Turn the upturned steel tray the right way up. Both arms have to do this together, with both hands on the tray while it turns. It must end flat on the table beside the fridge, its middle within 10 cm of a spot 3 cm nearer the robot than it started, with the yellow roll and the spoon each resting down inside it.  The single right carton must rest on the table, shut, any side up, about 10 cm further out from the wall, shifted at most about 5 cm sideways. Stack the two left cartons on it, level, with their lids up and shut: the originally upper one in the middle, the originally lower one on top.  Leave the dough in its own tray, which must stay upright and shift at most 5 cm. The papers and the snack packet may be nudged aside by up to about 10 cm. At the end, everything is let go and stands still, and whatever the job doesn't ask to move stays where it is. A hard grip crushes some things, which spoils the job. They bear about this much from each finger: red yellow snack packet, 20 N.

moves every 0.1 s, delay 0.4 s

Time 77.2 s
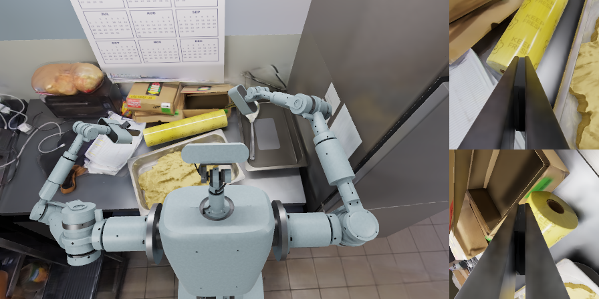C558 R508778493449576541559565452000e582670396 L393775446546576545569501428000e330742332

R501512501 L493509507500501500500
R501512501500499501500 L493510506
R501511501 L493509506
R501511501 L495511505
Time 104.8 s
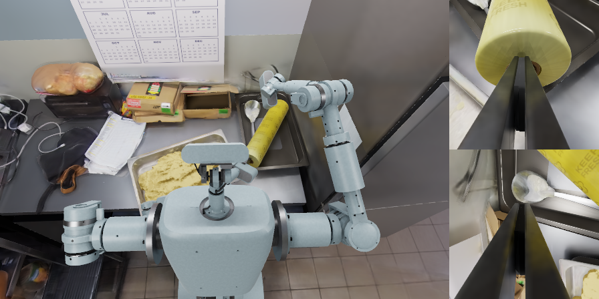C558 R548750485490586550515551415000e578629378 L535782411539565565586499449000e424767346

L509500505e504488514
L500483499e500486518
L493466495
L488461493
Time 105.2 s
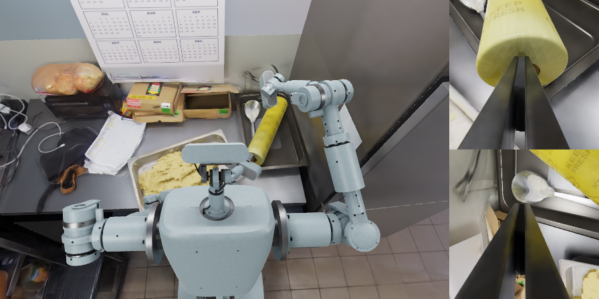C558 R548750485490586550515551415000e578629378 L539783414539565566586500449000e427763351

L483461493
L481460494e493485521
L480460494e492481524
L488476499
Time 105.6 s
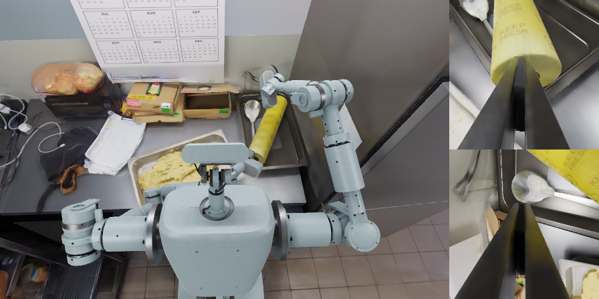C558 R548750485490586550515551415000e578629378 L537772413539564566586500449000e427758357

L499494500
hold
hold
hold
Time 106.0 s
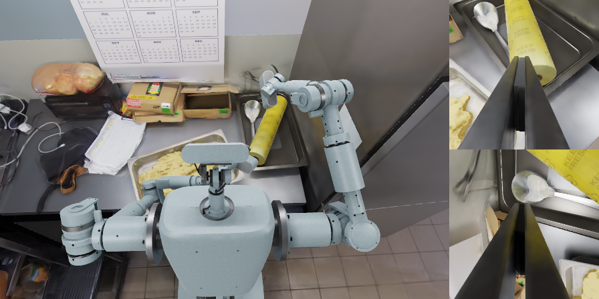C558 R548750485490586550515551415000e578629378 L530756411540564566586500449000e426754362

L501505500
L503511498
L503514497
L503514498500499500500e497496505
L503514498e496494507
L503512499
